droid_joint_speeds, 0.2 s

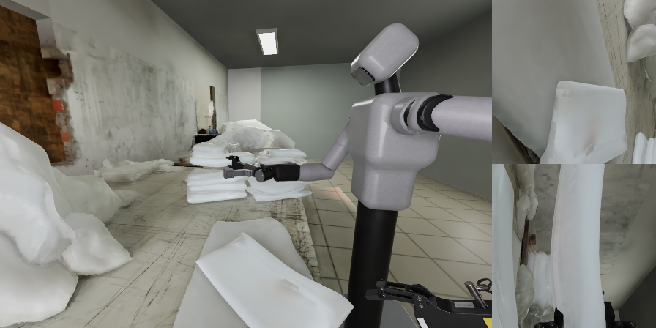R joints 28 7 -31 -68 -74 60 -4, 644 -260 214, 81 -57 11, -9 6 99, 34. L joints 79 36 -58 -97 -122 58 -19, 179 499 124, 77 -38 -52, 46 -23 86, 69. Camera 350 794 426, 18 -96 -20, -98 -18 0

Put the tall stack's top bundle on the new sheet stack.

[-0.41, 0.62, -0.32, -0.88, 0.10, -0.05, 0.02, 0.72, 0.00, 0.00, 0.00, 0.00, 0.00, 0.00, 0.00, 0.00]
